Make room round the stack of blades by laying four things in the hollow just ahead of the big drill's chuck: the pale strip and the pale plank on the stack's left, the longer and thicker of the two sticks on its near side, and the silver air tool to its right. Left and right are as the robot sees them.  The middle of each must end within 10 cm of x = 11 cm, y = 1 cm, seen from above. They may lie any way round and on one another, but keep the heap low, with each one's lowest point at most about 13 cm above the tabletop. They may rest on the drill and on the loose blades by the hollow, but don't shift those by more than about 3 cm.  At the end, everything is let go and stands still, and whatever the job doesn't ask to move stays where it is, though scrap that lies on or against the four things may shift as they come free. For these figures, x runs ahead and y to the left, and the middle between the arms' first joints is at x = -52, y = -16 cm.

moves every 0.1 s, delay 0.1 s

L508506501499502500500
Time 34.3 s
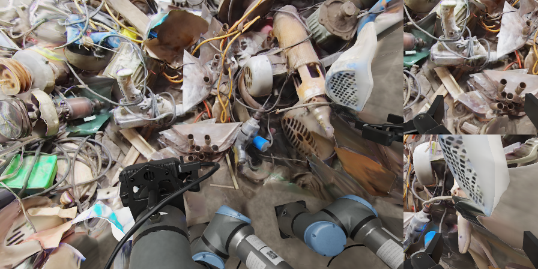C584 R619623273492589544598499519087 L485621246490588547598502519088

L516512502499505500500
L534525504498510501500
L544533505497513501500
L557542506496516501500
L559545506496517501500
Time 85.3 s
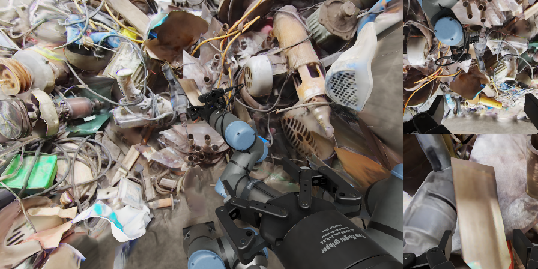C584 R512702302467579552590511542069 L523576245483587546406500466088

R507472484500497499500
R506465481500494498500
R502455477499488495500
R499450474498485494500
R490455474498481494500
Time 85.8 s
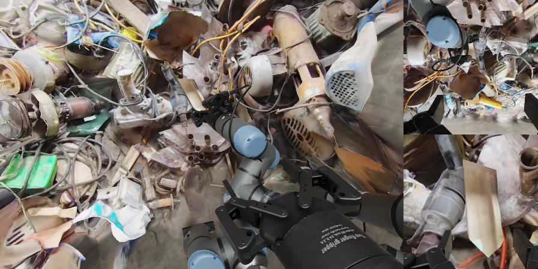C584 R514687293465581547585506552069 L523576245483587546406500466088

R483466474499480494500
R476480477500475494500
R474485478500471493500
R470492478500467493495
R467496477500467492495
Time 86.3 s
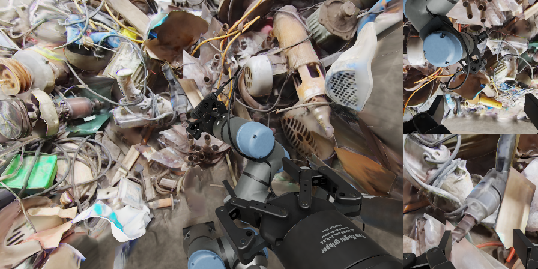C584 R505677282458586530558499581069 L523576245483587546406500466088

R463499476500467492492
R462499476499467492500
R462500476499466492495
R463500476499466493500
R463501476500466493500
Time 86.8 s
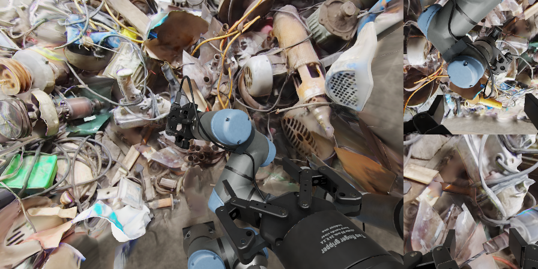C584 R488676271460591508509495600060 L523576245483587546406500466088

R463501477500467493500
R464503479500467492495
R466505480499467492495
R466510482500467492493
R465514483500467493500
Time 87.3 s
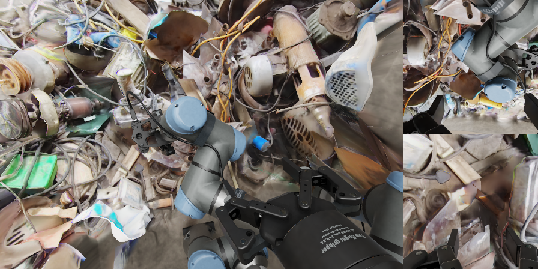C584 R473678262472595489458498591054 L523576245483587546406500466088

R460528486502466495500
R455539489502466496500
R456552493503466497500
R460554497503467497500
R472555497503477498500
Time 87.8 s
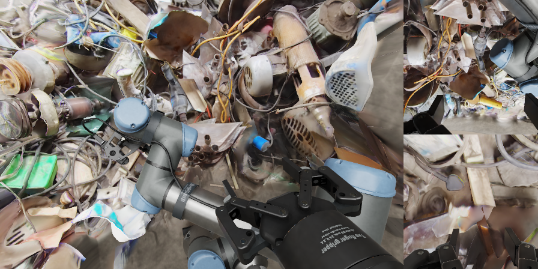C584 R454696257487597482418500557052 L523576245483587546406500466088

R480551496502487499500
R490540495501496499500
R495531495
R499516497
R500507498
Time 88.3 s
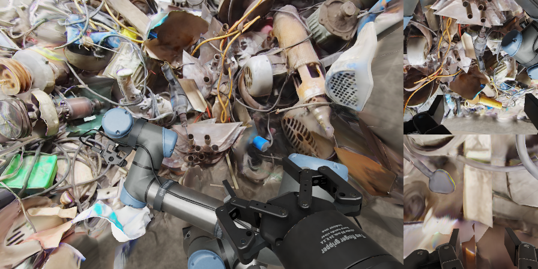C584 R449713255491598482412500547052 L523576245483587546406500466088

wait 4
R499504500
R499507499
R498510498
R499511498
R499511498499500500500
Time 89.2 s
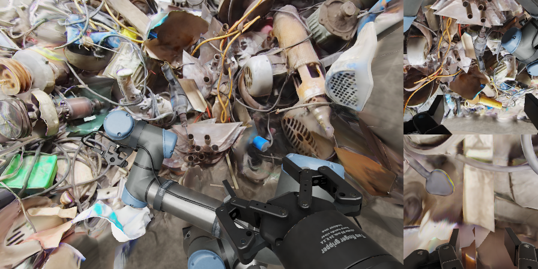C584 R449715255490598482412500547052 L523576245483587546406500466088

R499511498
R498510498
R499511499
R499510498
R499509498
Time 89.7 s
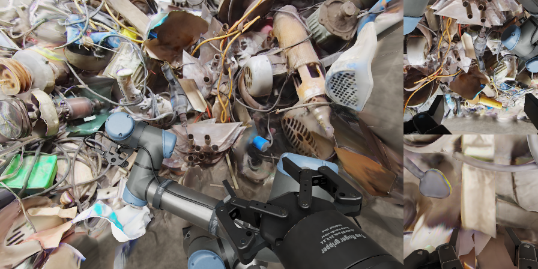C584 R448720254490598482412500547052 L523576245483587546406500466088

R499507498
R499507498
R499507498
R499507498
R500506499
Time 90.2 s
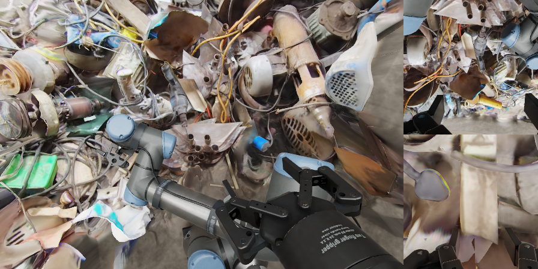C584 R448723253490598482412500547052 L523576245483587546406500466088

R500506499
R500505499
R500504499
R500504499
R499504499
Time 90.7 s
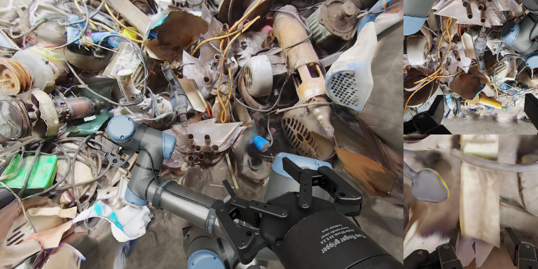C584 R448725253490598482412500547052 L523576245483587546406500466088

R499503499
hold
hold
hold
R500500500500500501460
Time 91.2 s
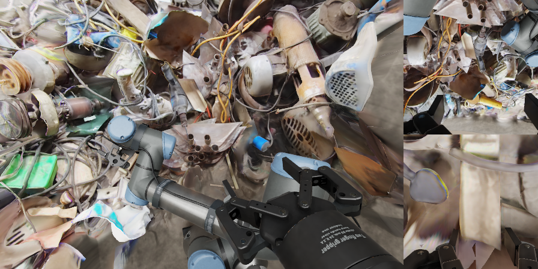C584 R448725253491598481412500547052 L523576245483587546406500466088

R500499500500500501460
R500500500500500500460
R500498500500500500460
R500498500500500500460
R500499500500500500460
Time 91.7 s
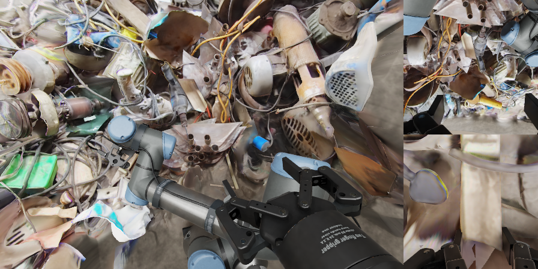C584 R448726253490598481412500547044 L523576245483587546406500466088

hold
hold
hold
hold
R500495502502500500490
R501491503504500499490
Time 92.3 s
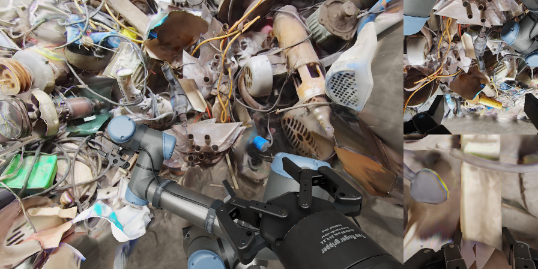C584 R448725253490598482412500547044 L523576245483587546406500466088

R504489507506501497490
R507490510506501496490
R510491516508501496490
R512491519508501497490
R513491519510501497490
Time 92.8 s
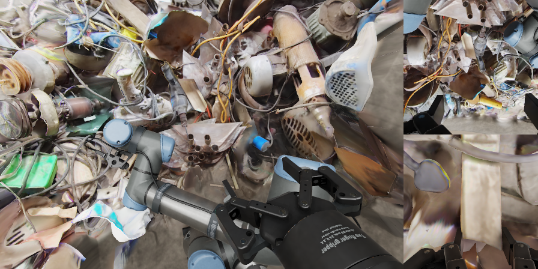C584 R450721257495600492412499547044 L523576245483587546406500466088

R514492518510502497490
R515489519512502496490
R516487519514503497490
R517484518513503496490
R518483517512503495490
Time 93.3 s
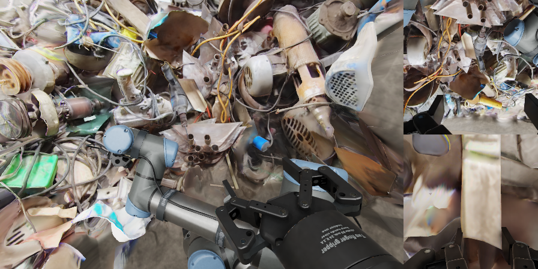C584 R457715266499599511413494550043 L523576245483587546406500466088

R516477511507503496490
R515472505504504498490
R512465499495505502490
R511463497489507503490
R514460495485511507490
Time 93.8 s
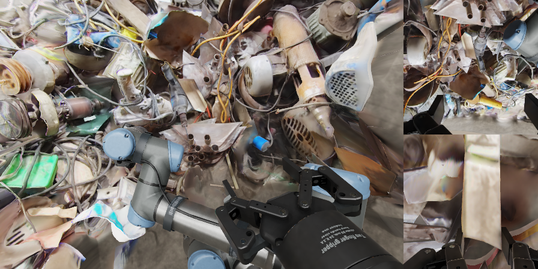C584 R463702268501599511417495555042 L523576245483587546406500466088

R518460493485516508490
R527462491487522510490
R532464491488527511490
R539467491489530511490
R540468494489530511490
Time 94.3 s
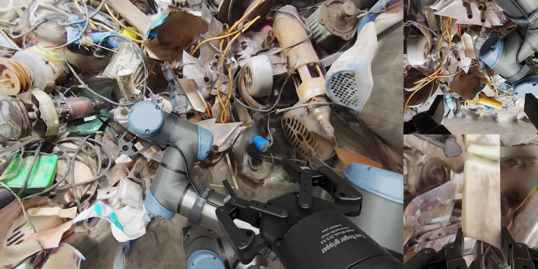C584 R474685264486599493441497581042 L523576245483587546406500466088

R538475496493530510490
R536481499497531509490
R535486501499533507490
R537488504499533506490
R536490505500533506490
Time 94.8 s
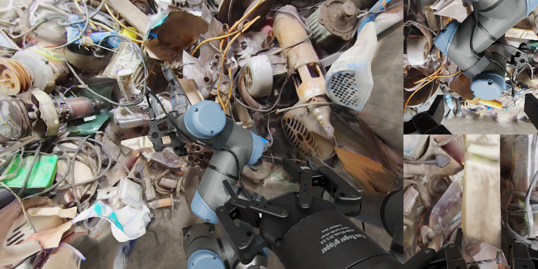C584 R490676264469595498487498599042 L523576245483587546406500466088

R536492506500533506490
R533494509500533507490
R530495512500533507490
R527498518501533505490
R525499521502533503490
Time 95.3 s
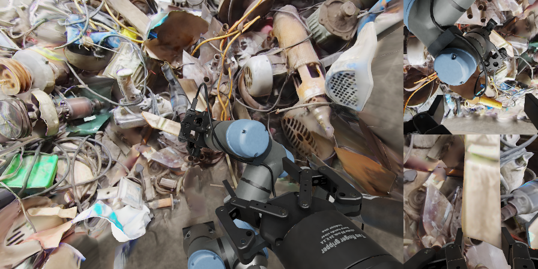C584 R505672269463591516538499592042 L523576245483587546406500466088

R520502526502533501490
R517504529503533501490
R512507533503533500490
R509510534503533500490
R506513532503531500490
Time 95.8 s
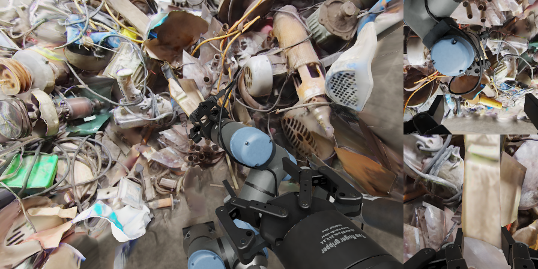C584 R512674282475590537579497561042 L523576245483587546406500466088

R505515528503528500490
R503525525502516499490
R501534524500507499490
R500535519
R500530512
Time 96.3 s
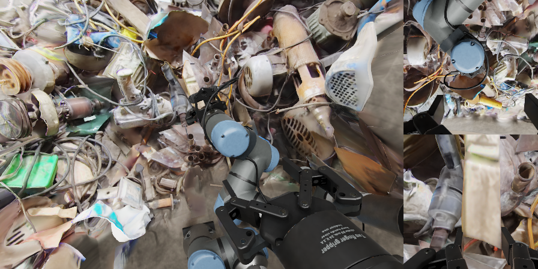C584 R512684294485589544592496540042 L523576245483587546406500466088

R500517505
R501510502
R501503500
R501503500
R501503500
R501503500
R501502500
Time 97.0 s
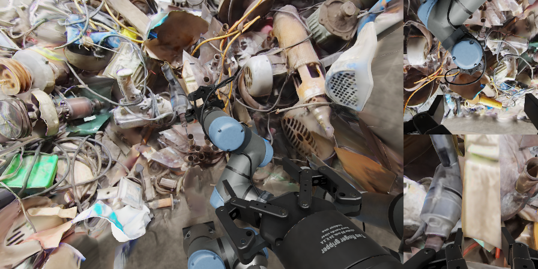C584 R512688295485589544592495540042 L523576245483587546406500466088

hold
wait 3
R501508500500500498490
R501515499500499497490
R501520499500499495490
R499519498500499496490
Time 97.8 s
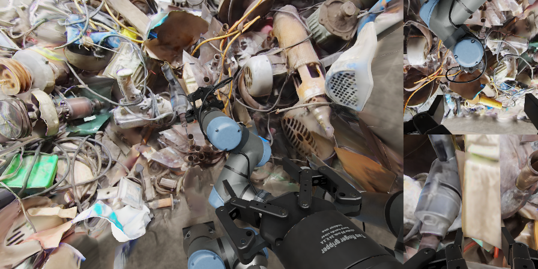C584 R513693295488589543591493541042 L523576245483587546406500466088

R499516499
R499512500
R499510500
R499509500
R499506500500500500515
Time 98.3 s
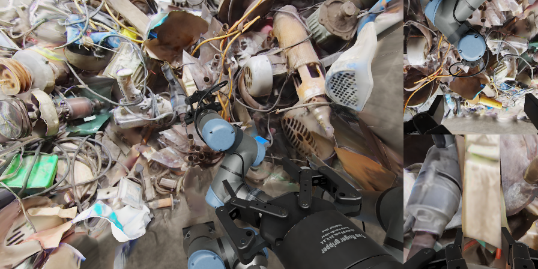C584 R513699295490590543591490541042 L523576245483587546406500466088

R500503500500500500515
R500500500500500500515
R500500500500500500512
hold
hold
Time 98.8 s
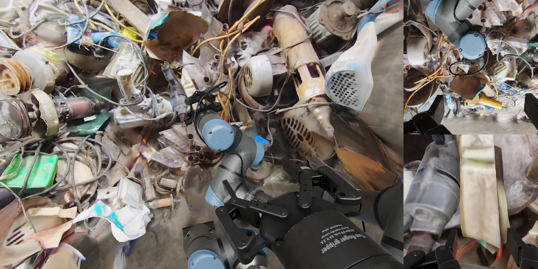C584 R513699295490590543591490541057 L523576245483587546406500466088

hold
R500492496
R501484493
R502471488
R504465486499501502500
R507454482498501504500
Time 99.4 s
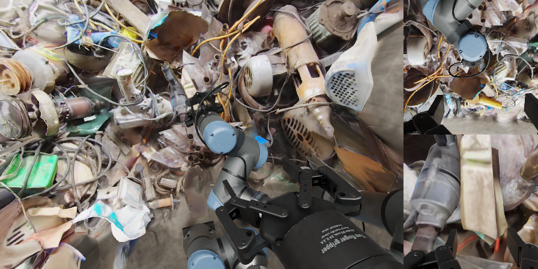C584 R514692291490590543591490541057 L523576245483587546406500466088

R510448480496501506500
R514452474495501505500
R517461470495502504500
R525478459495503500489
R530488451494504497489
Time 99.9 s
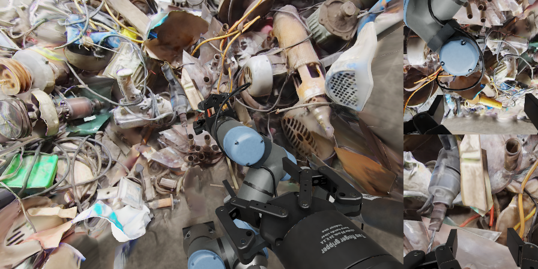C584 R521674280486592537592499538057 L523576245483587546406500466088

R536499442494504495479
R538502441494504495490
R538509439494504495481
R537512440493505495490
R534520440491503496489
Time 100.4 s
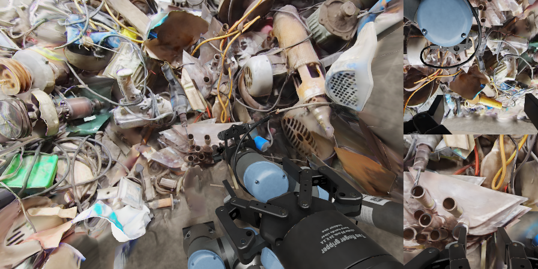C584 R538676253497596528594494532028 L523576245483587546406500466088

R533525441490502497500
R529534443489501498500
R526538445488501499500
R523541450488500500500
R520541455488500500500
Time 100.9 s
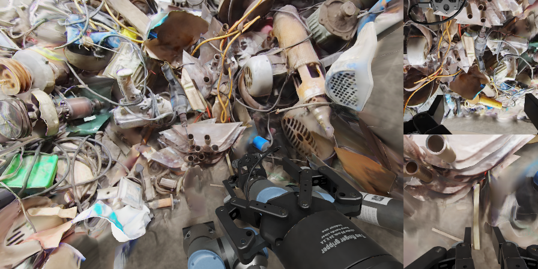C584 R551691228500599510595496531026 L523576245483587546406500466088

R514541470493500500500
R508541483497500500500
R503534495
R501527499
R500514501
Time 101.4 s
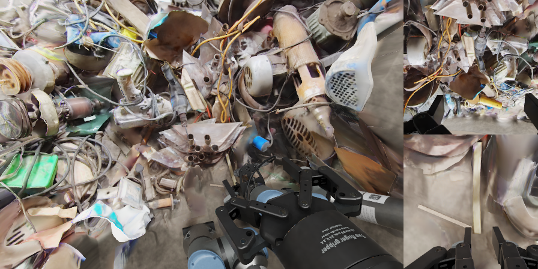C584 R555707220500600504595498532026 L523576245483587546406500466088

R500506500
hold
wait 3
R500508501
R500516501
R500528502
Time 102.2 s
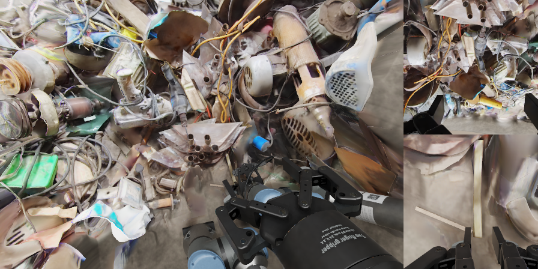C584 R555711220500600504595498532026 L523576245483587546406500466088

R500533502499501499500
R501534502
R501530501
R501521500
R500514501
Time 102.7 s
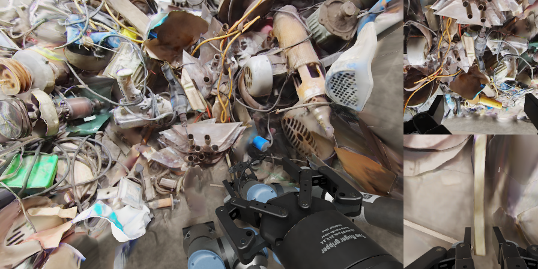C584 R555724221501600504595498531026 L523576245483587546406500466088

R500509500
R500509501
R501509500
R500509500
R501505500500500500474
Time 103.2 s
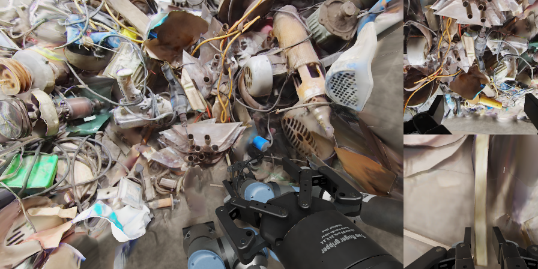C584 R555728221501600504595498531026 L523576245483587546406500466088

R500502500500500500474
R500500500500500500475
R500500500500500500483
R500500500500500500483
R500500500500500500483
R501499496
R503497491498500500490
R504490488
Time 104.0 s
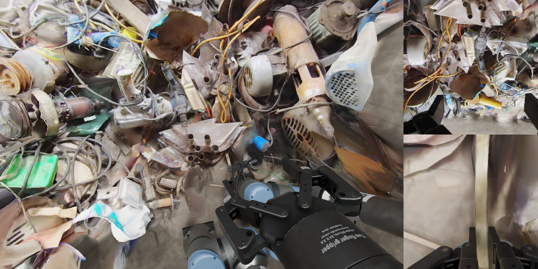C584 R556728220501600503595498531016 L523576245483587546406500466088

R503484489
R499469491
R496458493
R491443499502499501490
R488438504504499501490
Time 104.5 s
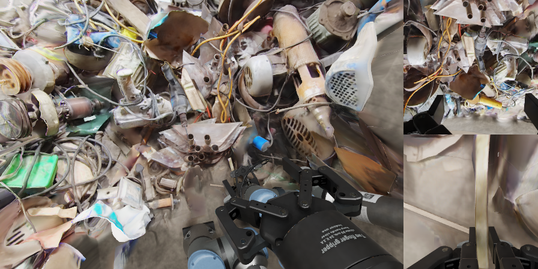C584 R556714216501600502595498531016 L523576245483587546406500466088

R484432511508499503490
R483431515510499504490
R480438524511499504490
R477445531510498503490
R473462544507497502490
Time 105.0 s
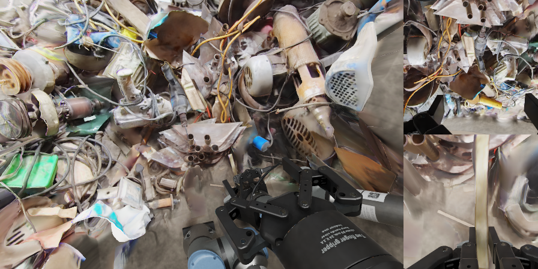C584 R547686224496599517595498532016 L523576245483587546406500466088

R470471553504496500490
R468486563502496499490
R467492565501496498490
R467498567501496499490
R466498567501497499490
